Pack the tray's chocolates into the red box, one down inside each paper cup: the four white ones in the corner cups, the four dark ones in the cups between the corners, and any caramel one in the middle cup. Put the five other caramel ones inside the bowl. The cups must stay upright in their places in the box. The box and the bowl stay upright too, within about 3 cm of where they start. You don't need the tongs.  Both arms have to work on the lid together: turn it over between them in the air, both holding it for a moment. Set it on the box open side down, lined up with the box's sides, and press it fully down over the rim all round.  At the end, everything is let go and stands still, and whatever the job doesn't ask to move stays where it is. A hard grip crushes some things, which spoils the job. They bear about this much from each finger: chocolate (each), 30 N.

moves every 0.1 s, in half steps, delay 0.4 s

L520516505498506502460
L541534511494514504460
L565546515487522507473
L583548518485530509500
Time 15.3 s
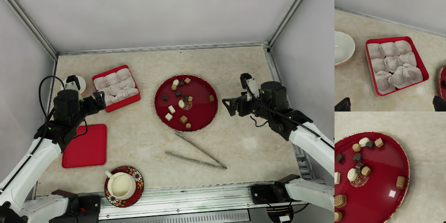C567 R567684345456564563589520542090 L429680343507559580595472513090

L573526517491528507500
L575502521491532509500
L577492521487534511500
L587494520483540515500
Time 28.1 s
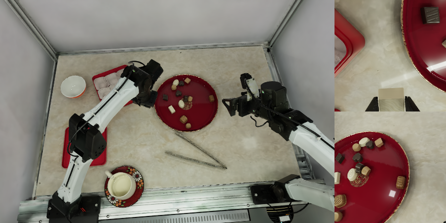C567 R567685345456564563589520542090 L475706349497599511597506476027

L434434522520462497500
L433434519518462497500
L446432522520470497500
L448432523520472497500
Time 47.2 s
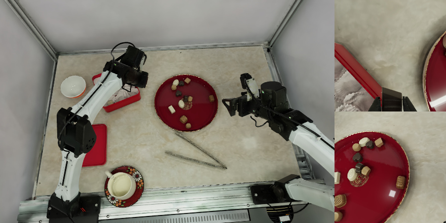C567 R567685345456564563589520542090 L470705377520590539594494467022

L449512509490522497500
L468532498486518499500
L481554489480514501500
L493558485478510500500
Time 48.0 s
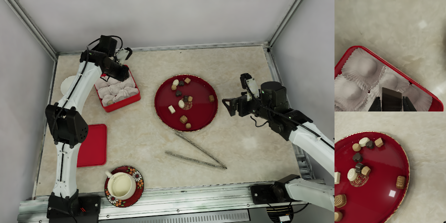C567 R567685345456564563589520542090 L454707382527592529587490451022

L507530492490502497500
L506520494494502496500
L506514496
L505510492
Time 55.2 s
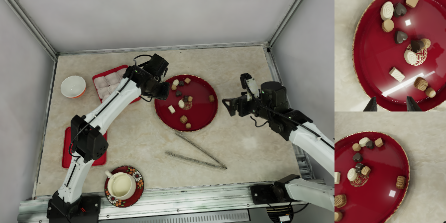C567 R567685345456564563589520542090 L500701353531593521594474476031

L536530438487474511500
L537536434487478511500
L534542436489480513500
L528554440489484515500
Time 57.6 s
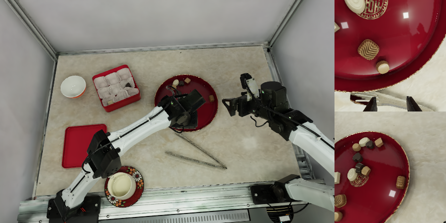C567 R567685345456564563589520542090 L524709326528595515596473494031

L496518498
L500512500
L502506500
hold
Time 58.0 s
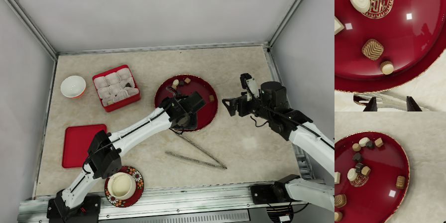C567 R567685345456564563589520542090 L523710325525595516597476494031

L502496500
L502496500
hold
hold
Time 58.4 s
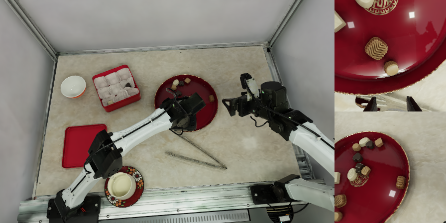C567 R567685345456564563589520542090 L523712325524596516597477494031

hold
L506520504500512500510
L511536509500522500510
L511546511500526500507
L511552511498520500500
L511542509498514498500
L509532509498510496500
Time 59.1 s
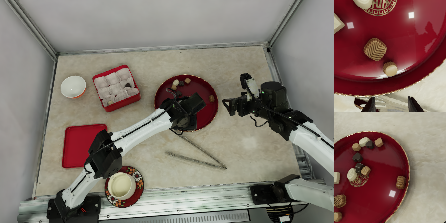C567 R567685345456564563589520542090 L523713325525596516597477492040

L507526509498506496500
L505526508496504498500
L503526510
L503526508
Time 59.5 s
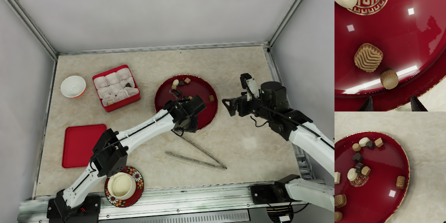C567 R567685345456564563589520542090 L525720326525596514596478484040

L505518512
L507506515500502494500
L507502513500502494500
L505500510
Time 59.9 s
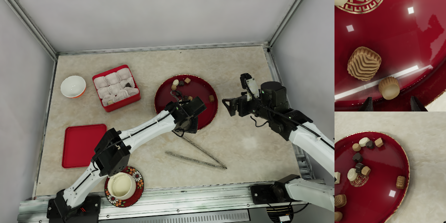C567 R567685345456564563589520542090 L525725326523596513596479483040

L503500508498502496495
L500502506498502498495
L500502506496502498494
L500502506496502498494
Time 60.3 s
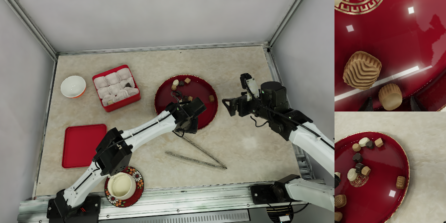C567 R567685345456564563589520542090 L526725327525596514596478483040

L500502506496502498494
L499496508498500498494
L500496506500500498494
L500496502500500500494
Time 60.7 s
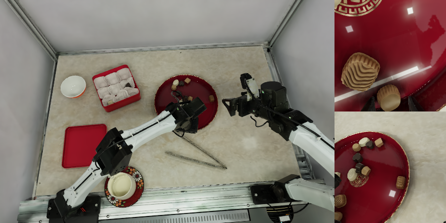C567 R567685345456564563589520542090 L526726327525596513596477482033

L500496498500500500494
L502496498500500500494
L500496496500500500495
L500496498500500500495
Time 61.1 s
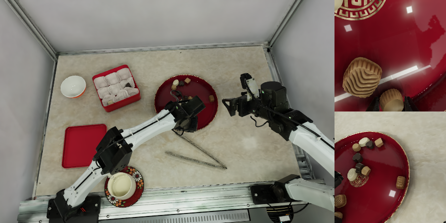C567 R567685345456564563589520542090 L526726328526596513596476483025

L500498498500500500507
hold
hold
hold
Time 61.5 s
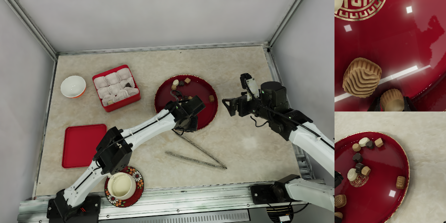C567 R567685345456564563589520542090 L526726328526596513596476483024

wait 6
L498472498
L496446498
L485410507502498498500
L479378519506494494500
L461384535509492493500
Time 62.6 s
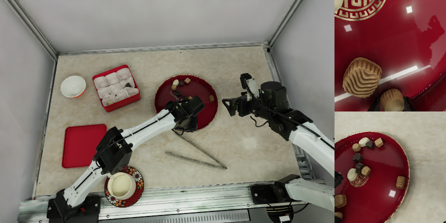C567 R567685345456564563589520542090 L526726328526596512596477483024

L442390552509488491500
L437400566511486489500
L429424569511490493500
L425450565510494497500
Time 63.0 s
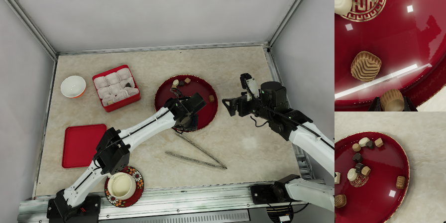C567 R567685345456564563589520542090 L525718328525596512596477483024

L428470553506498500500
L428476553506500502500
L430472557508502503500
L428470555508502503500
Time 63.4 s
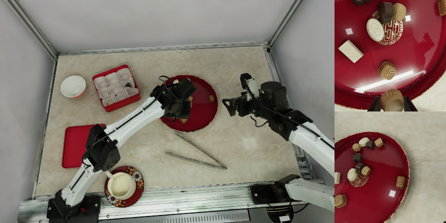C567 R567685345456564563589520542090 L515707339528594518596474490024

L424464555508504503500
L422458555510504503500
L426454551510504503500
L426444549510506503500
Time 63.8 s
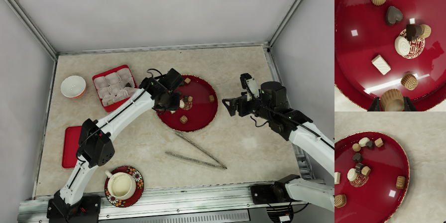C567 R567685345456564563589520542090 L504708347524595519597477491024

L426436549510506503500
L427434547512506503500
L421448543508506505500
L415464536506506506500
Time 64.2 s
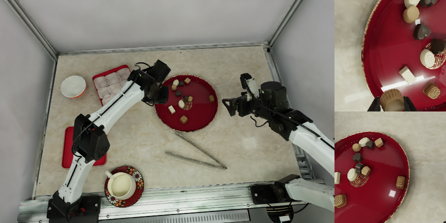C567 R567685345456564563589520542090 L492707355521596519598481492024

L417466534504508506500
L415472534506508506500
L413474534505508508500
L416488530503508508500
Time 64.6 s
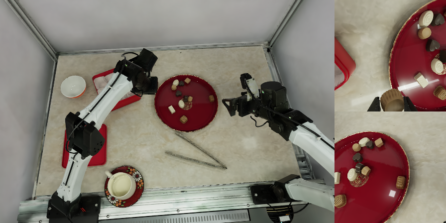C567 R567685345456564563589520542090 L481701362519595523598482490024

L412488528501506508500
L412490530503506508500
L414492528503506508500
L410500526501506508500
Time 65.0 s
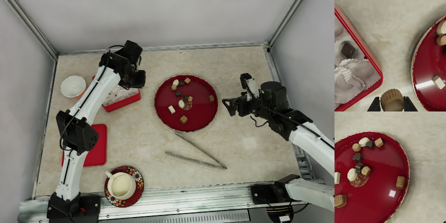C567 R567685345456564563589520542090 L468698367517596523598486488024

L408500524501508510500
L412500522501508510500
L408500520501506510500
L407504518501506510500
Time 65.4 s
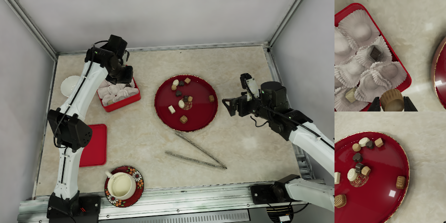C567 R567685345456564563589520542090 L455697371514596524599489487024

L409510514499506510500
L405510512499504510500
L403510507497504510500
L406508504497502510500
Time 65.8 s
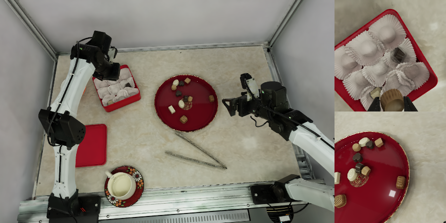C567 R567685345456564563589520542090 L441695374511596525599493486024

L404508499497500510500
L402508499497498510500
L406508496497498510500
L402512491495496508500
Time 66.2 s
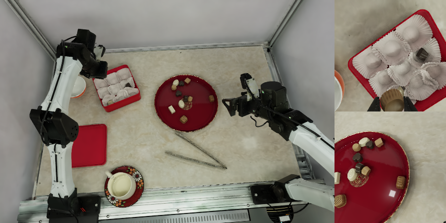C567 R567685345456564563589520542090 L427696376508597525599496486024

L401514489493494508500
L405514487493492508500
L407528486490490505500
L411542486488488505500
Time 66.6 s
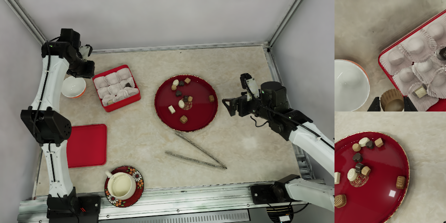C567 R567685345456564563589520542090 L414696376505597525599498488024

L419552486486488503500
L439568490488492503500
L456574493490494503500
L476582498496498504500
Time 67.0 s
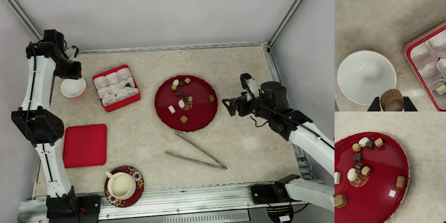C567 R567685345456564563589520542090 L400697375503597522600499494024

L488580505
L487560511506500504500
L487534519512500507500
L486518525514500507500
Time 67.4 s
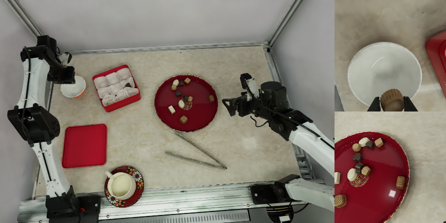C567 R567685345456564563589520542090 L393708372503599515600498498024

L487516519512500507500
L487512515510500507500
L489514509508500505500
L489510507506500504500
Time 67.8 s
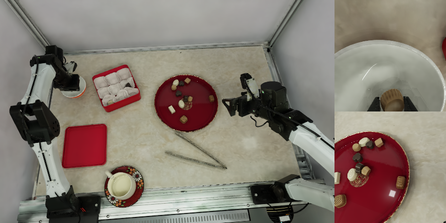C567 R567685345456564563589520542090 L393719371503599513600497498024

L489508507506500504500
L489508507506500504500
L490514503504500504500
L490510501
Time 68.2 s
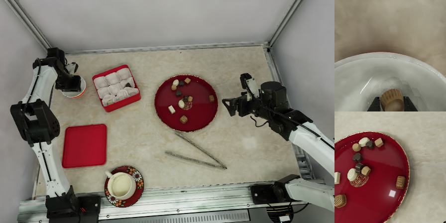C567 R567685345456564563589520542090 L393723372503599514600498498024

L490504501
L490502503
L490502501502500504514
L490502499502500504508
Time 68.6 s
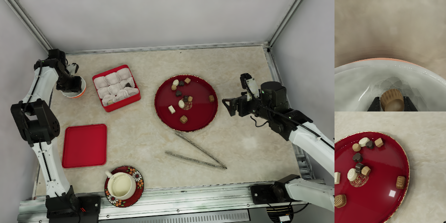C567 R567685345456564563589520542090 L393724373503599515600498498024

L490502499502500504505
L492502499
L492496499
L494492504
